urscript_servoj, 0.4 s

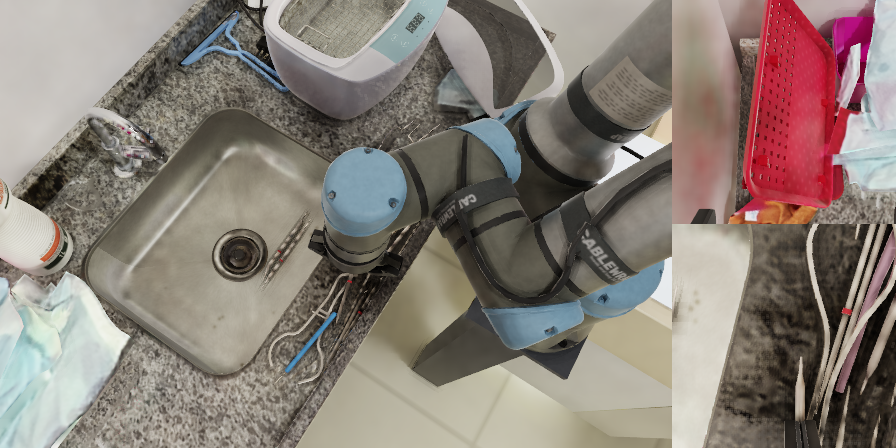R joints -34 -72 -154 -47 87 131, 253 -198 142, 2 -8 -100, -97 -26 0, 3. L joints -45 -53 -111 -85 71 41, 372 364 538, 50 0 -87, 0 -100 0, 88. Camera 157 4 874, 20 -30 -93, -83 -55 0
servoj([-0.6011, -1.2496, -2.6797, -0.8142, 1.5169, 2.2805]) # right
rq_move(245) # right
servoj([-0.7845, -0.9201, -1.9357, -1.4776, 1.2384, 0.7120]) # left
rq_move(0) # left

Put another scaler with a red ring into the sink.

servoj([-0.6483, -1.2209, -2.6781, -0.8205, 1.5362, 2.2325]) # right
rq_move(254) # right
